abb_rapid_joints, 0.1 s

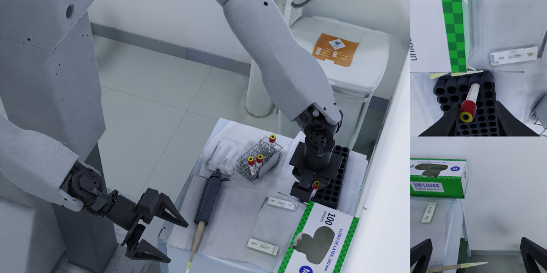R joints 31 -5 1 98 -6 0 -1, 413 -243 137, 93 0 -38, 0 -100 -1, 89. L joints 46 10 -71 -44 -28 29 63, 632 40 90, 0 6 -100, -100 7 0, 37. Torso joints -37. Base. Camera 724 -864 1248, -24 61 -75, 93 36 0
T_ROB_R: MoveAbsJ [30.7,-5.3,0.9,98.3,-5.7,0.4,-1.4], vmax, fine, tool0;
T_ROB_R: g_MoveTo 89.2;
T_ROB_L: MoveAbsJ [45.6,10.5,-71.4,-43.9,-27.6,29.2,63.3], vmax, fine, tool0;
T_ROB_L: g_MoveTo 37.1;
Set_torso [-37.2];
Set_base [0.0,0.0,0.0];

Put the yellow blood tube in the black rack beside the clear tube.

T_ROB_R: g_MoveTo 89.8;
T_ROB_L: MoveAbsJ [46.5,12.6,-73.0,-49.0,-28.8,29.4,66.2], vmax, fine, tool0;
T_ROB_L: g_MoveTo 38.3;
